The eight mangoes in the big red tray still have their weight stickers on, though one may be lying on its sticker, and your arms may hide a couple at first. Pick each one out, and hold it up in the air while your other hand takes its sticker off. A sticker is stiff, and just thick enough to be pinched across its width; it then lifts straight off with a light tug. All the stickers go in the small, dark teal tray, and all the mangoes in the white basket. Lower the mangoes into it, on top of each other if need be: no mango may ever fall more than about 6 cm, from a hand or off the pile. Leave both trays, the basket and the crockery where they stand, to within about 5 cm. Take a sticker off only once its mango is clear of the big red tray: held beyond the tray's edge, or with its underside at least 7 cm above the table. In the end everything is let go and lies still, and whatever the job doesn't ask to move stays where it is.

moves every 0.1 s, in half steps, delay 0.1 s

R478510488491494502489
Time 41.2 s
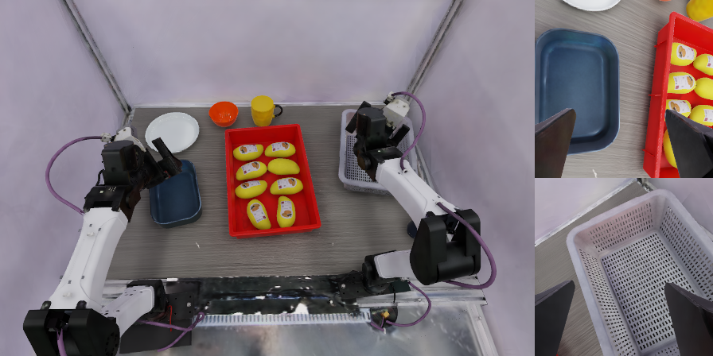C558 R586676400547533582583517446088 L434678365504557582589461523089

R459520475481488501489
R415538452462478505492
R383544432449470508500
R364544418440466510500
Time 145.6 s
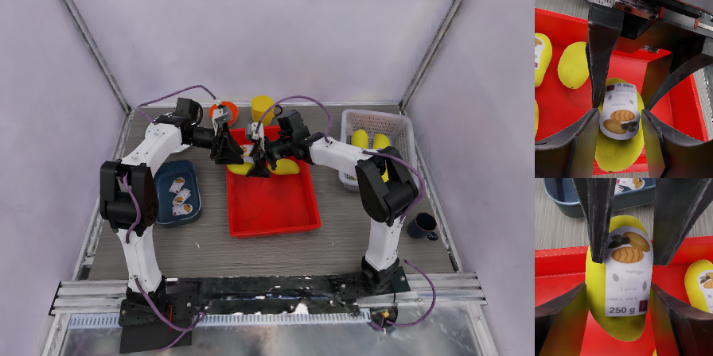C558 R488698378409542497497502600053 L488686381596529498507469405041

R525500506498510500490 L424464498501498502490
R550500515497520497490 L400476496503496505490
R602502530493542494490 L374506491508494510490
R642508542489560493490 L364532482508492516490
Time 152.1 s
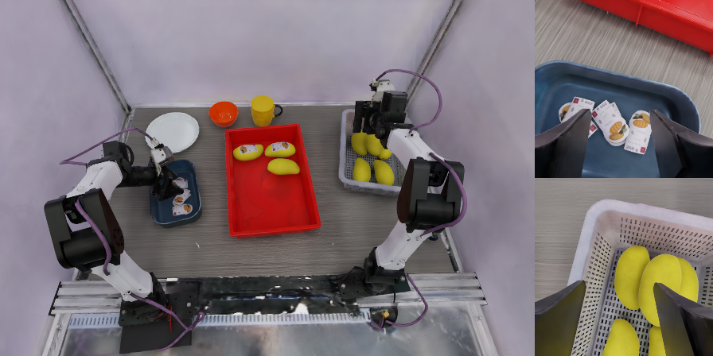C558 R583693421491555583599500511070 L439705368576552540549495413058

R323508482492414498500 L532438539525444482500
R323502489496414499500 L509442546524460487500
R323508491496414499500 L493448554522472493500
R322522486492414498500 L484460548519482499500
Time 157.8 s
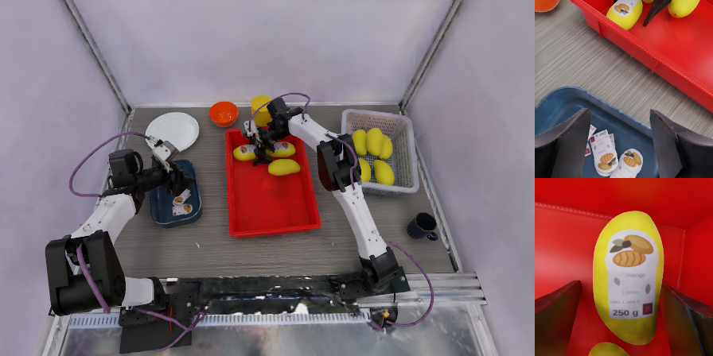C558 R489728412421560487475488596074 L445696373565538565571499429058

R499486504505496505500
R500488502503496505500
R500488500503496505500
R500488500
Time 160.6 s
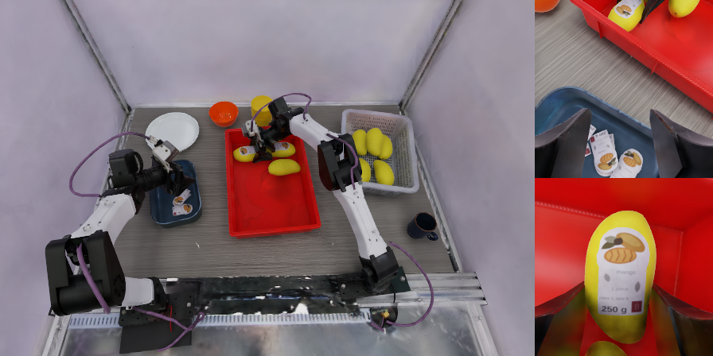C558 R489728412420558486474487596054 L445696373566538565571499429058

R498472500 L512494509499512498500
R499448496 L524488518499522496500
R498418483501504502490 L546476538498542493500
R497392470500508506490 L564468555496558491500
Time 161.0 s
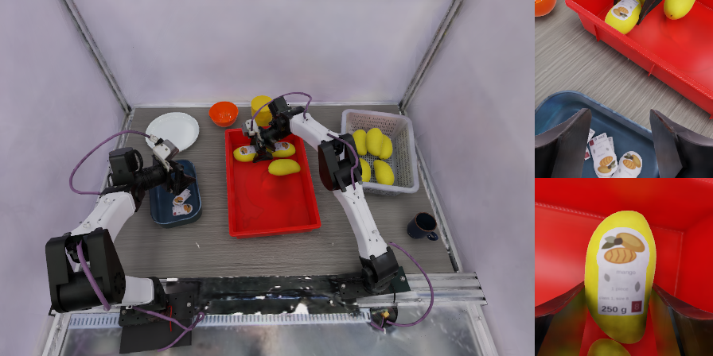C558 R489726411420558486474488596054 L447695374569537562567498426058

R491384436493520513490 L580464557495570488500
R486394406483532518490 L587466549493576486500
R477422402480536522490 L590472535489580485500
R466434421485536525490 L592476527488580483500
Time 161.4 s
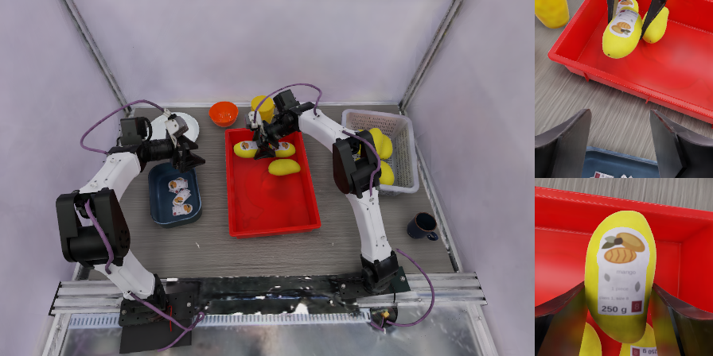C558 R492708400417554490483491598054 L457688387586534538541498409058

R464456462493530521490 L595488509485570484500
R474480487494526515490 L596500487481560485500
R483498510496520509490 L580508470479540486500
R490514516497516503490 L560512457478524490500
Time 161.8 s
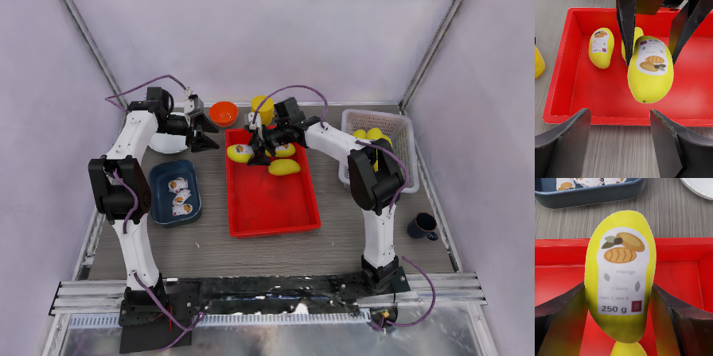C558 R487697389411545497495496600054 L473685397595530505506500400058

R494518515500512500490 L528510455479510493500
R497520514500510500490 L511502474485504494500
R498522510500508498490 L502500482489502495500
R498522510500506498490 L502498484491500496500
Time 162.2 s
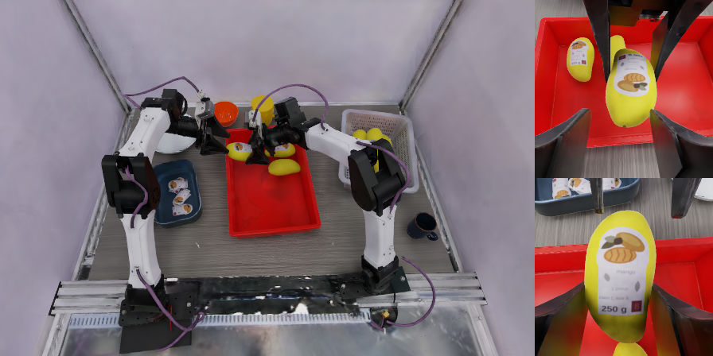C558 R487697390410544499498497600054 L477686393596529500501494400058

R498518508 L501498486491500496500
R496512507 L501498486491500496500
R497512503 L500490490495500495500
R498512501 L500488492
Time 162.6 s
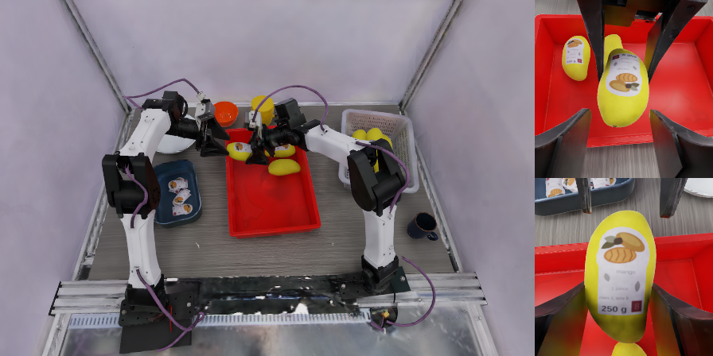C558 R487698391410544502500496600054 L477687392596528499501492400058

R498512500 L500490494
R500512498 L499492496
R500512498 L497494495
R500512498 L497496497
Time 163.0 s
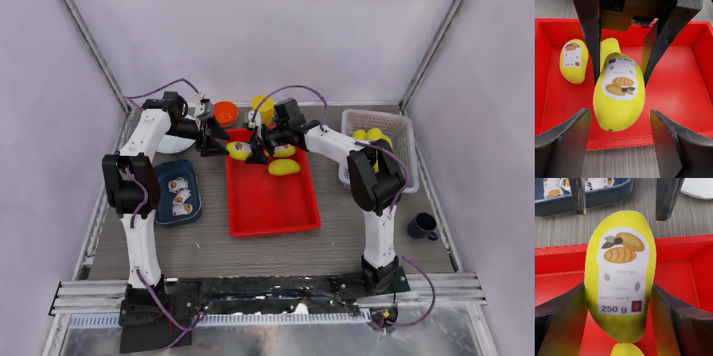C558 R487698391410544502500495600054 L477687392596527498501491400058

R500512498 L498496500
R500512498 L498496501
R500510498
R500506498
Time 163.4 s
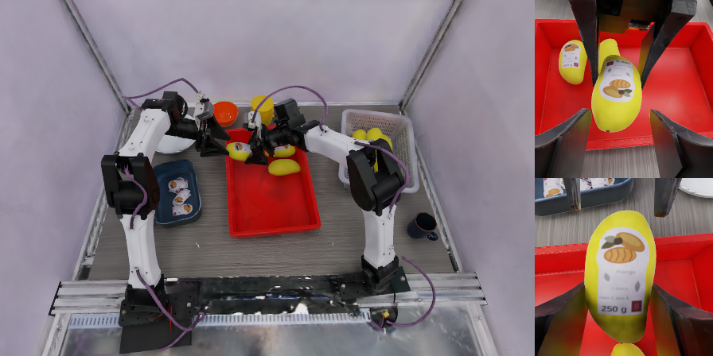C558 R487699391410544502500496600054 L477686391596527498501490400058

hold
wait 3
L518506502504504501500
L534512504504506501500
L546514505506506501500
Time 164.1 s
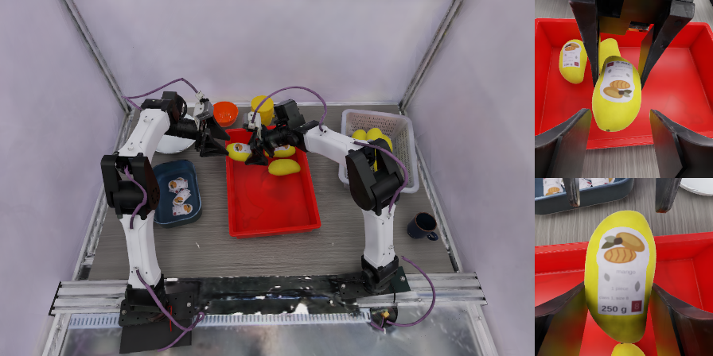C558 R487699391411545502500496600054 L477686391596527498501489401058

L554520507506506501500
L550522504506504501500
L542518506506502501500
L524508510508500502500
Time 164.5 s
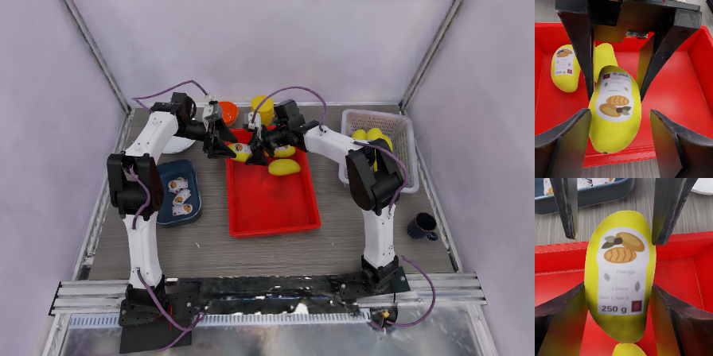C558 R487700391411545501500497600054 L484689390596526495498488401058

R500496502 L516502512508500502500
R500496502 L510504511508500502500
R500496502 L508504508507500504500
R500496502 L509506506507500504500
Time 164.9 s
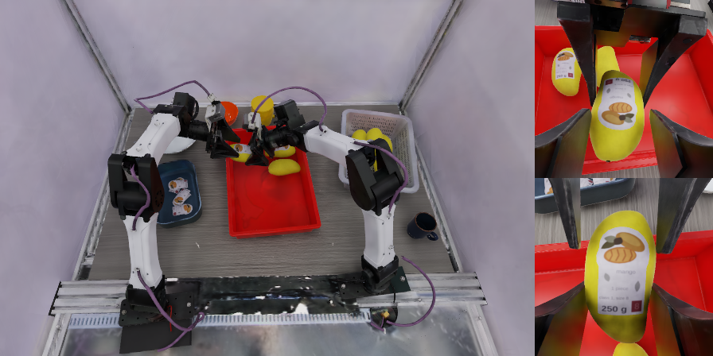C558 R487700391411545501500497600054 L485689391597526496499489401058

L509506504507500504500
L507506504505500503500
L503506503505500503500
L499506504
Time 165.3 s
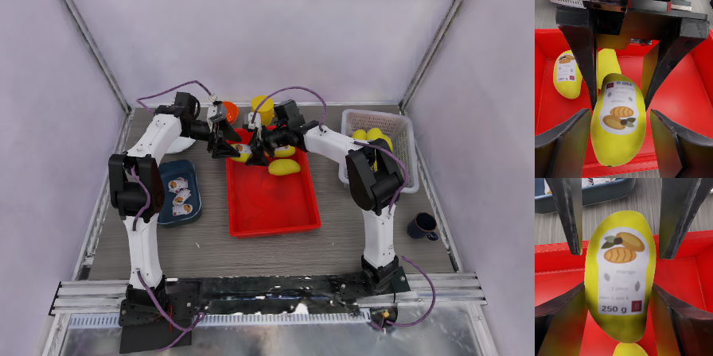C558 R487700391411545501500497600054 L486689391597526496498491400058

L497506503
L498504501
hold
hold
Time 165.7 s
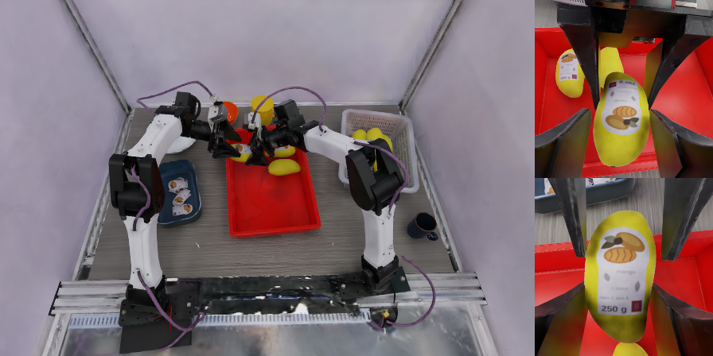C558 R487700391411545501500497600054 L486689392596527497499492400058

hold
hold
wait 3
L500500498498500500460
L500500498498500500460
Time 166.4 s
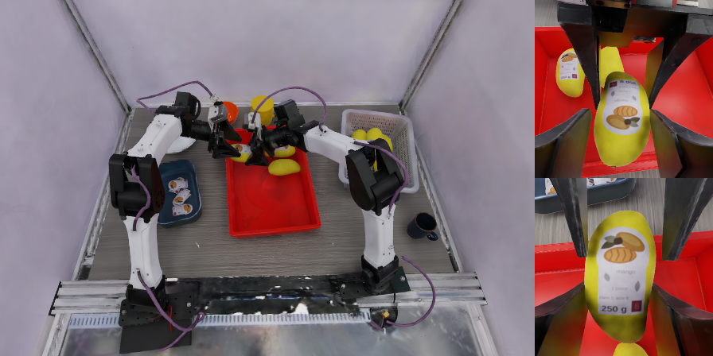C558 R487700391411545501500497600054 L486689392596527497499492400047

L500500498498500500460
R498496500 L500506500500500502460
R498496500 L500506502500500502460
R498496501 L500506502500500502460
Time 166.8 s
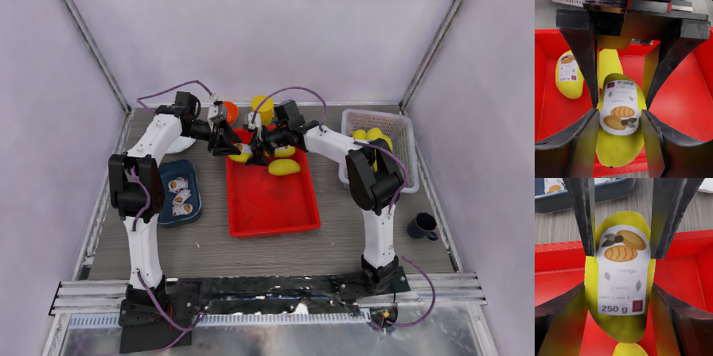C558 R487700391411545501500497600054 L486689392596527497499492400041

R498496500 L500496500
L502484500
L500472500
L496458501
L477450500
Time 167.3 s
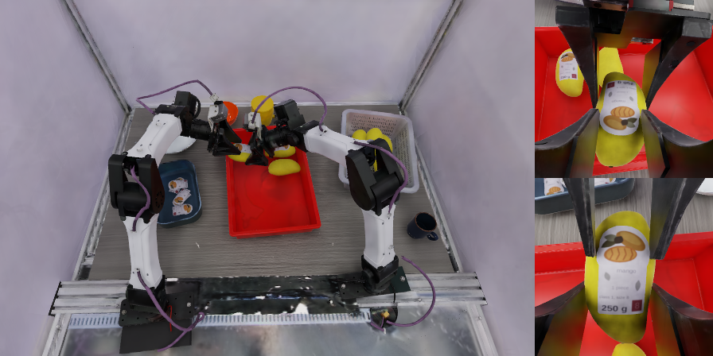C558 R487699391410545501500496600054 L486688392596528497499492400041

L456448501
R525500500497512497490 L427466486500498502490
R551498502495522497490 L401492475493494504490
R602496505489542493490 L385542442487488509490
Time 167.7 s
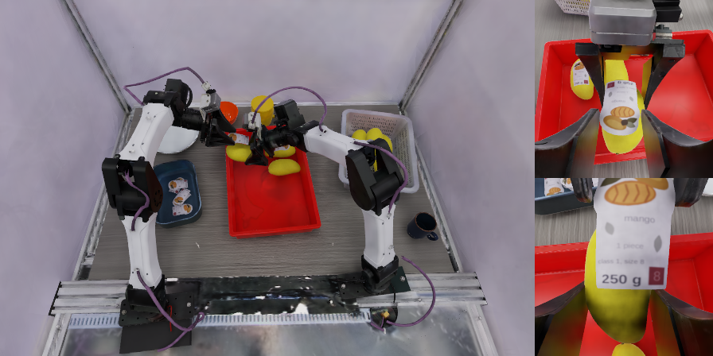C558 R487701390411545501500498600054 L478678392596529500501498400041

R644486511486560488490 L382560419488486516490
R673472525486576488490 L383572400493484521490
R680470531487580486490 L384554403506484524490
R677482526485582486490 L386556414512484526490
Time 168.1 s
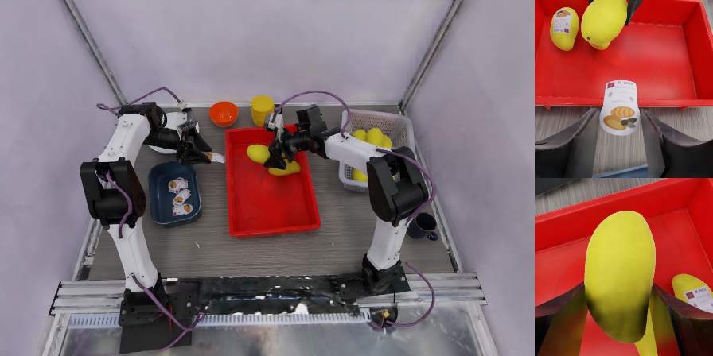C558 R506699390415549518523503597054 L461688380593536505509488401041

R678498520479582484490 L388572422514484526490
R683510511473582483490 L402586440513486524490
R687516503469584482490 L415592452511488521490
R688516500469584484490 L432590466512492519490
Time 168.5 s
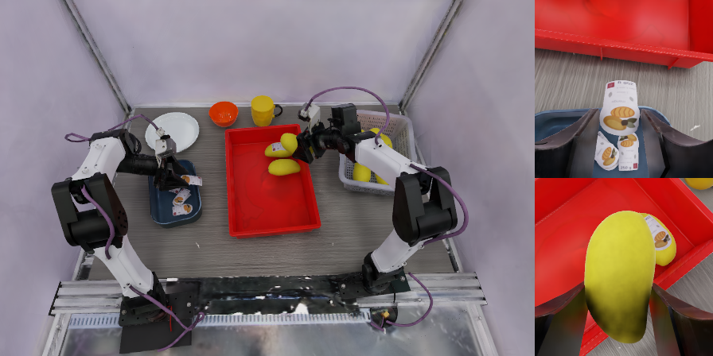C558 R532694395429554545556505582054 L445697365588546515521491403041

R687518493467582483490 L442590475512494517490
R688522489467582483490 L452592484511494515490
R689522487467582483490 L458596487511494513490
R689518486467584483490 L468578496510496511490
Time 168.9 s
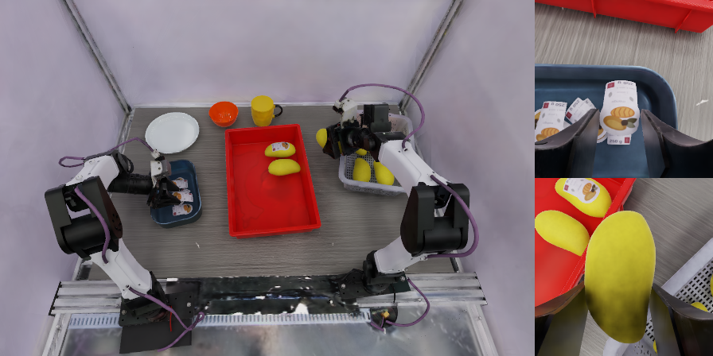C558 R558694397452563561583509555054 L437711359583552519526494404041

R687510485471584484490 L475560502510498509490
R678512481473586483490 L483538510507500506490
R670524472473588483490 L488526507
R617562453475576485490 L493520502
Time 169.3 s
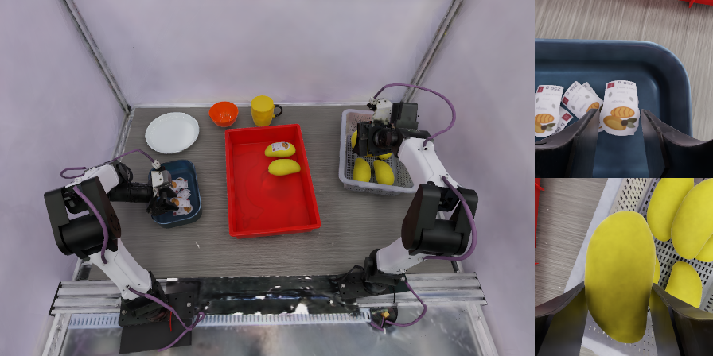C558 R587696395485573566599507515054 L434718359580555523527501404041

R570590441478564488490 L496520499
R534606447482544491490 L496520499
R522598462489530493490 L497518497
R522556495502520492490 L497516497
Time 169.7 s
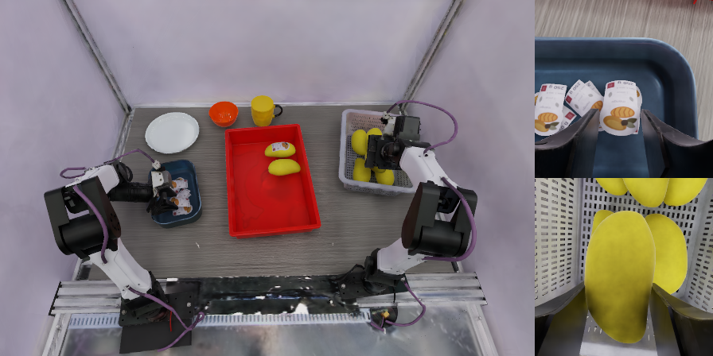C558 R593710386499582557600505493054 L434719359580555523527500404041

R522538512506516491490 L499510498
R520526509504512493490
R517524504500512494490
R515522498498510493490
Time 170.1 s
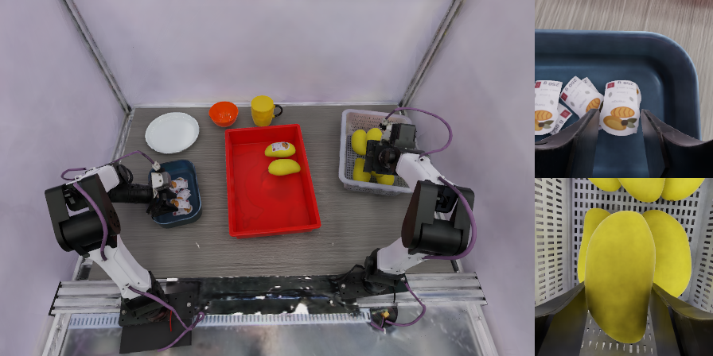C558 R594712388501579561600505492054 L433720359581555522527499404041

R516520494497510495490
R515522491495510495490
R515522489495510495490
R513518491495510497490
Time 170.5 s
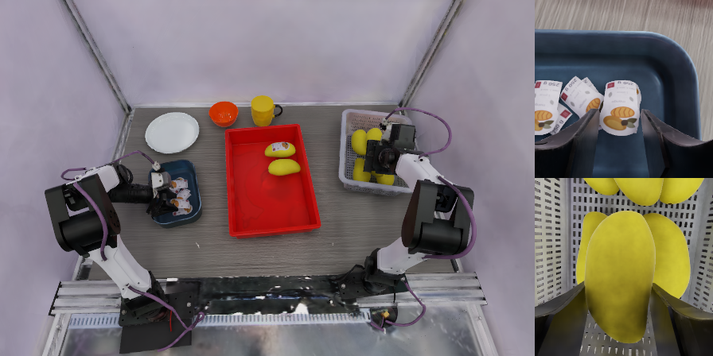C558 R595713388503579561599504490054 L433720359581555522527499404041

R510512494497508497490
R506504500
hold
hold
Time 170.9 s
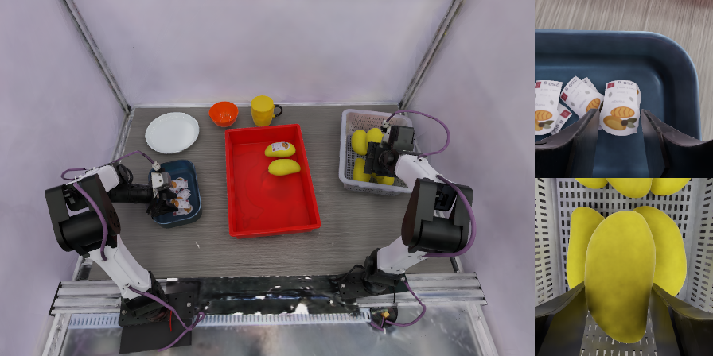C558 R596715388507580560599502486054 L433720359581555522527499404041

hold
hold
hold
R498500500500498500514 L502498500500498500518
R498502500500498500512 L502500500500498500518
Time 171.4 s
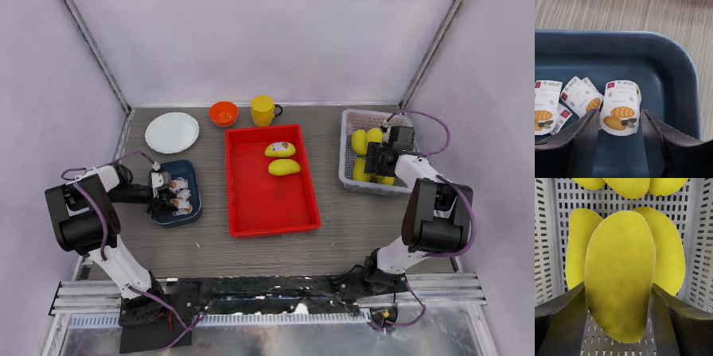C558 R596715388507580560599502486054 L433720358581555522527499404041

R498500500500498500512 L502498500500500500517
L500496502
L499494504
L499494504
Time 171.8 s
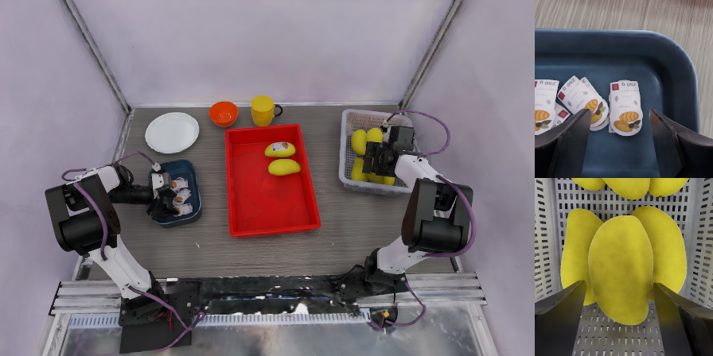C558 R596715388507580560599502486065 L434721358581555522527499404058

L499494504
R499476498 L499470504
R499450498 L499446504
R486404499498490500500 L507414512503492497500
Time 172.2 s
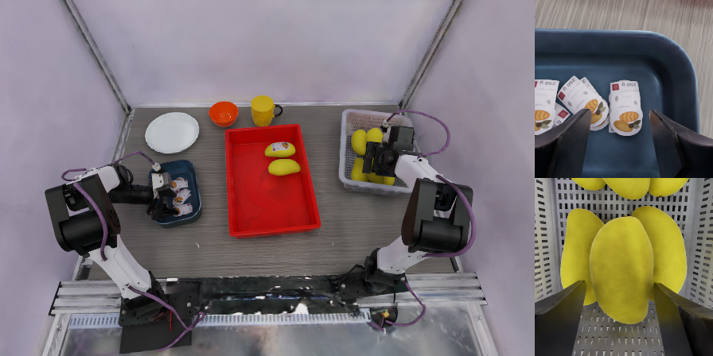C558 R596715387507580559599502486065 L433720358581555522527498404058

R476354506500482498500 L515388516505484495500
R437360511506456493510 L535386533509462488500
R402396502504436493510 L551394552512444478500
R371454486494420490507 L564418566514434470500
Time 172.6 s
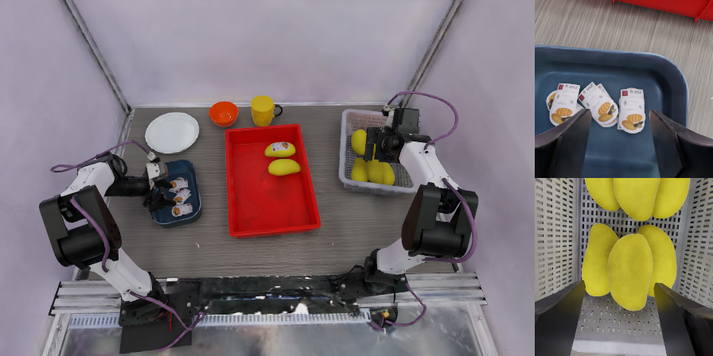C558 R592699392503578563600500496071 L435707361578554532537502407058

R362484484488412489500 L561434577512428468500
R365484497495410488500 L541446582514436470500
R367484506497410489500 L523450580516444479500
R368486508499410489500 L504454567516458487500
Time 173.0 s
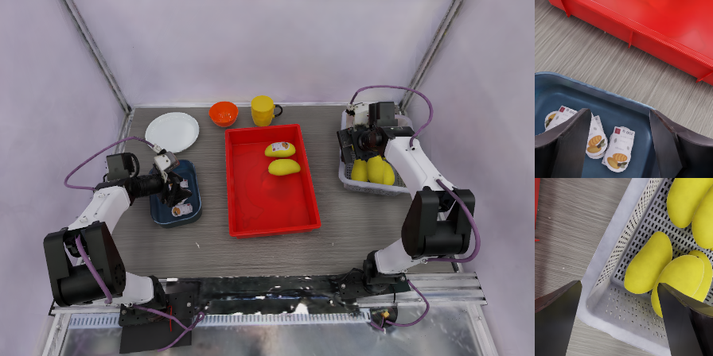C558 R568697391479580555590495542075 L446701366572544553561495421058

R366486508499410489500 L489460553516472496500
R367488506500410492500 L487470536515482500500
R369490504500410492500 L488480524512488503500
R374498501498410491500 L491484518512490503500
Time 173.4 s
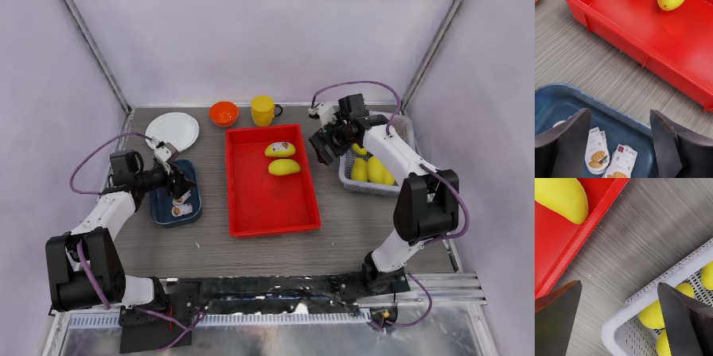C558 R547697393462582542564491577075 L446698371569540561568494427058

R377504498498408491500 L490486516511492505500
R384520496498408491500 L493488513511494505500
R391532491496408491500 L494492509507496504500
R410546490496416493500 L497496505
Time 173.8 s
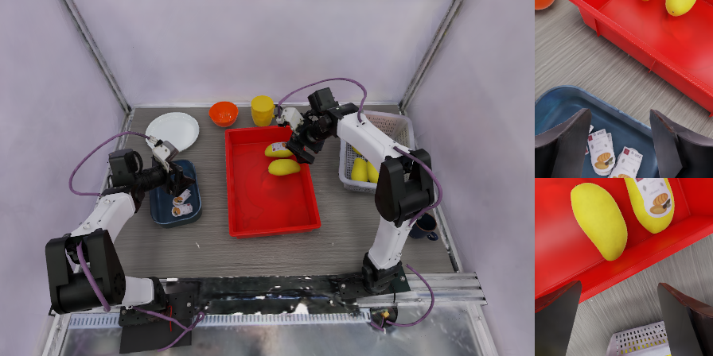C558 R528701395452585523525488596075 L445696373566538565571499429058

R424554491496426493500
R455546489497448497500
R478532490498468501500
R492506492499482504500 L502504499
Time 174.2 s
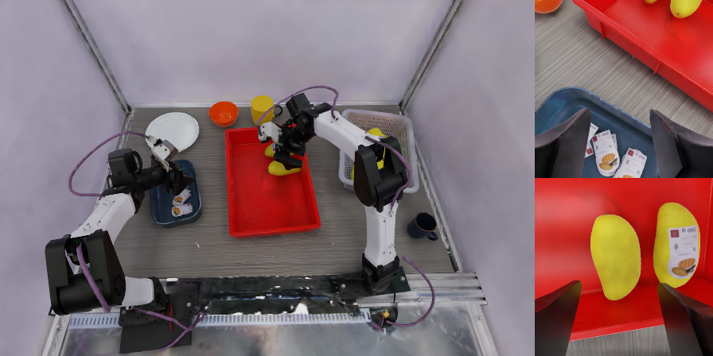C558 R519712395452587508496489599075 L445696373565538566571500430058

R496492493499490506500
R496492491497494505500
R496494491497496505500
R496494491495496505500
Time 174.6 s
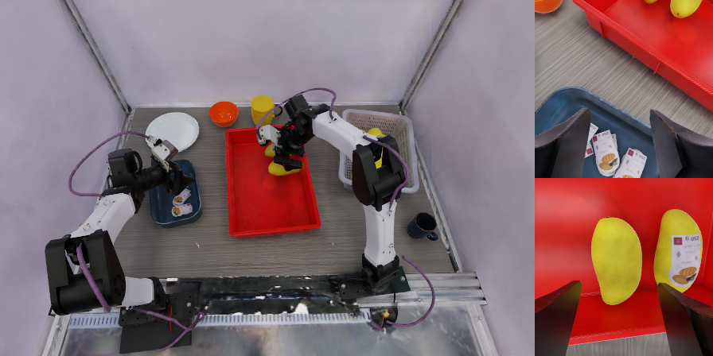C558 R519712395452587507493488599075 L445696373565538566571500430058

R496494491495496505500
R496494491495496505500
R500494492
R501496494
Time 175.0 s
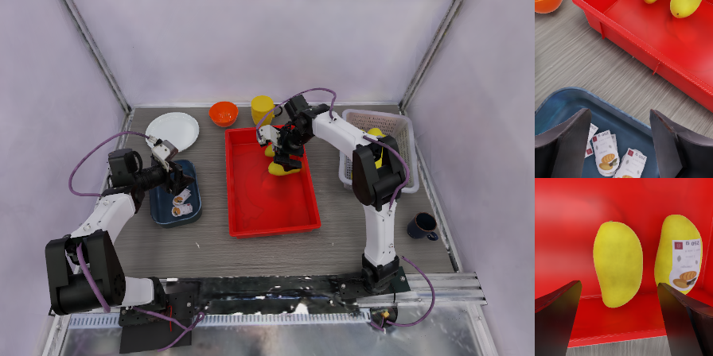C558 R518711394449586505492489599075 L445696373565538565571500430058

R505496497
R504496501
R503494505
R501494504
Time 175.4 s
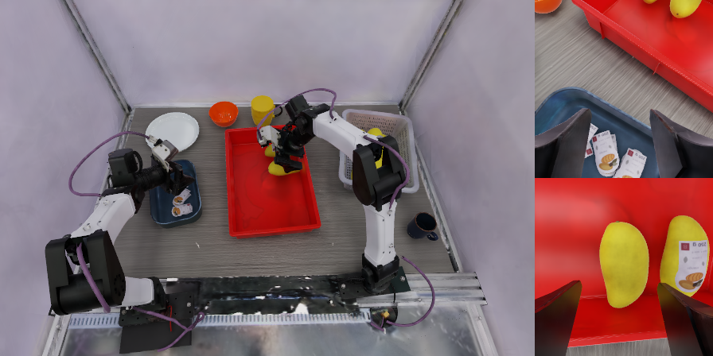C558 R519711393449586503491491599075 L445696373565538565571500429058

R499496504
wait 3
R501522504506504491500
R500544506510508484500
R502558509512508484500
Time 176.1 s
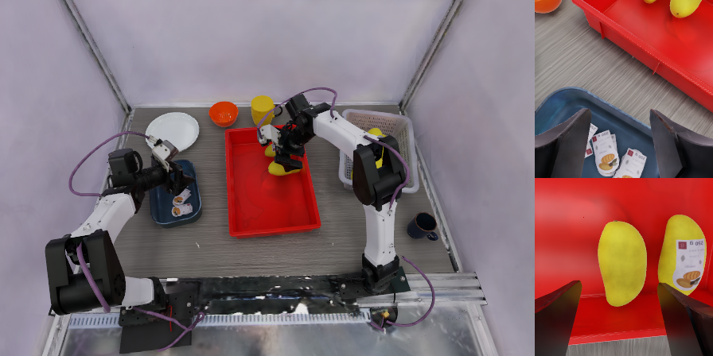C558 R519711395450587506492489599075 L445696373565538565571499429058

R502568507508508485500
R501566511507506489500
R502564515506506493500
R503564511503506495500
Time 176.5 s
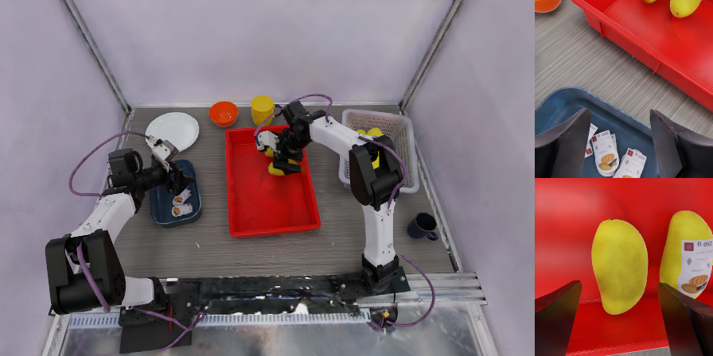C558 R519719395454588509493487599075 L445696373565538565571499429058

R502560507501504494500
R502544507501504494500
R501532504503504497500
R504522501503504497500
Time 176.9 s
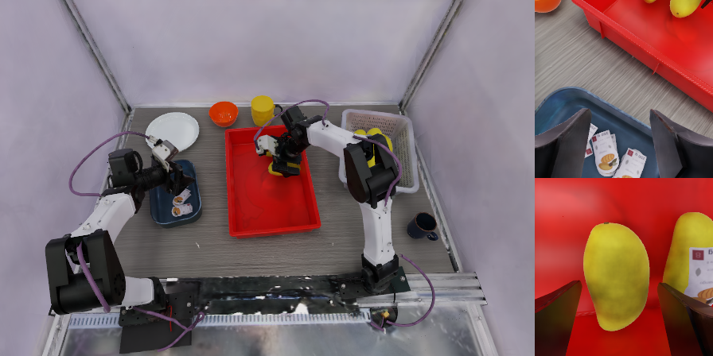C558 R518724396454589509493487599075 L445696373565538565571499429058

R504520499501504496500
R505518497501504496500
R505518495501504496500
R505516495501504496500
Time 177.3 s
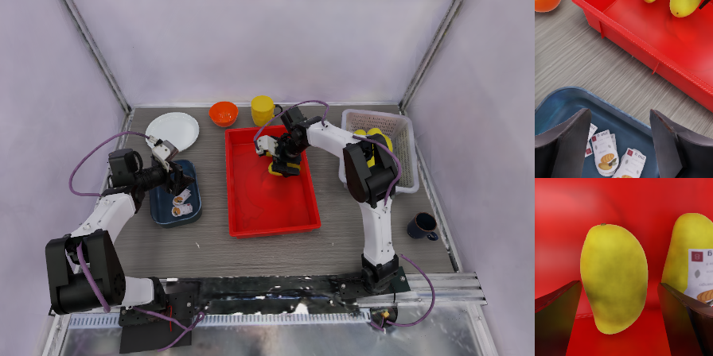C558 R519725397454589510493486599075 L445696373565539565571499429058

R505510497
hold
R495496503
R496498499
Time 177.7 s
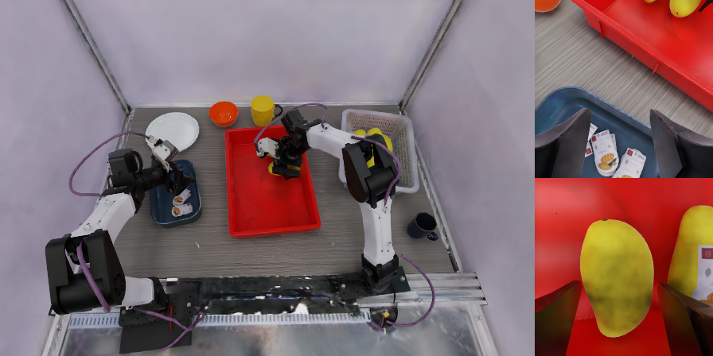C558 R519726397456589511495486599075 L445696373565539565571499429058

R497498497
hold
hold
hold
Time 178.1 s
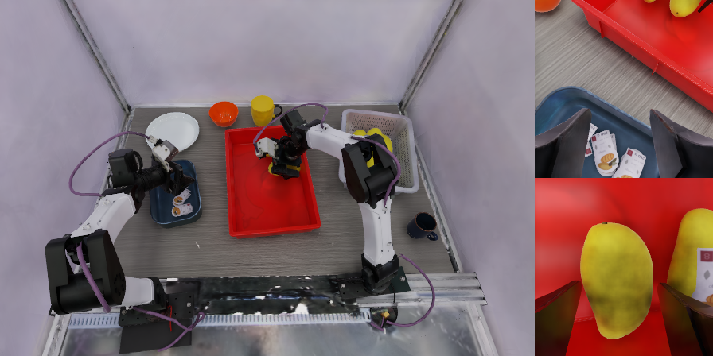C558 R519726396456589511494485599075 L445696373565539565571499429058

R500498498498500500460
R502498500498500500460
R500498500498500500460
R500498500498500500460
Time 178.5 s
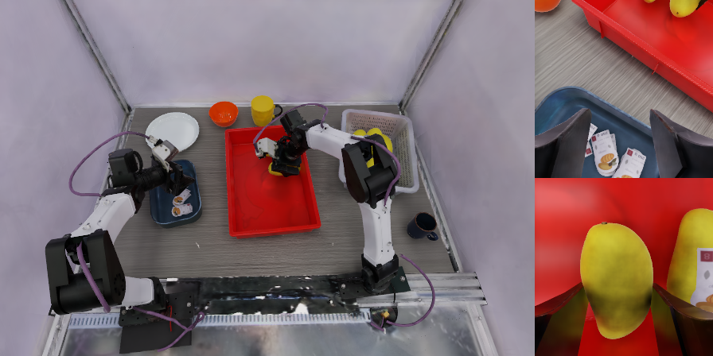C558 R519726396456589511494485599056 L445696373565539565571499429058

R500498500498500500460
R502498500498500500460
R501474496
R500450492
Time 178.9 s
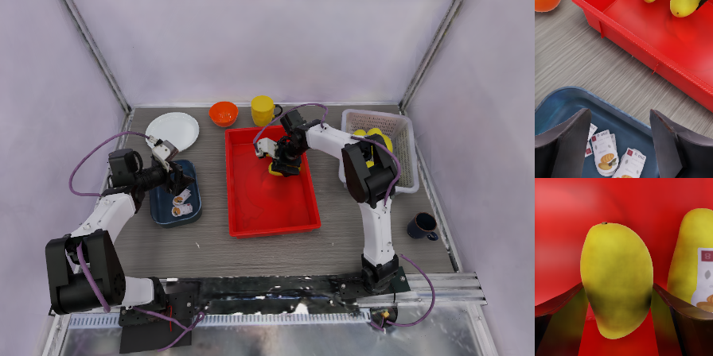C558 R519726396456589510494486599056 L445696373565539565571499429058

R492420490491504510490
R484394488484508523490
R472384487471516540490
R463386483460520554490
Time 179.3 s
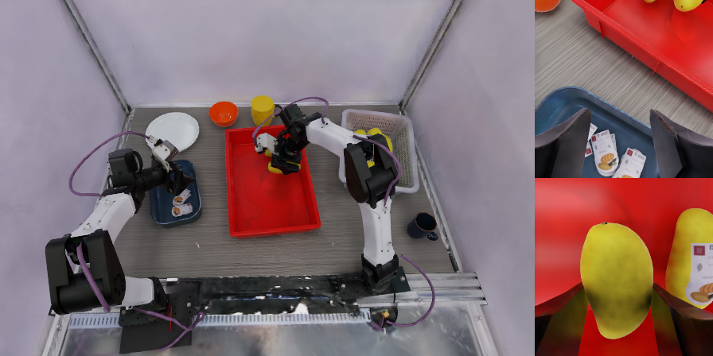C558 R517718395453588505497493600056 L445696373565539565571499429058

R462398478450524562490 L508492502496500491500
R459408475445526564490 L517486506493500480500
R453420472440524567490 L536472513485500459500
R447428472437524569490 L552458521481500444500
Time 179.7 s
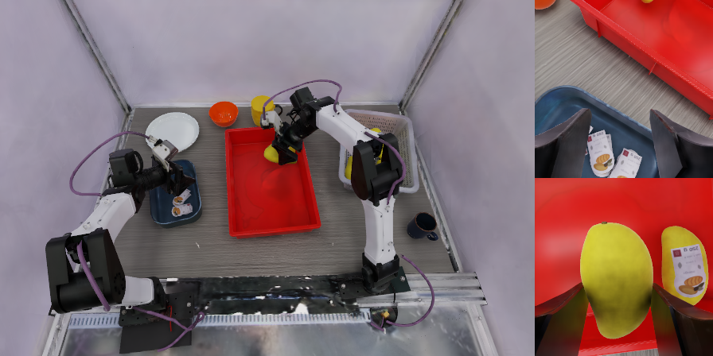C558 R514706395434575498510511599056 L446697373567538564571493430058

R446428478437522571490 L563440528478500433500
R446426486439524571490 L566430531477500426500
R447426491440524574490 L566422533478498424500
R449426489440522574490 L564418534480498423500
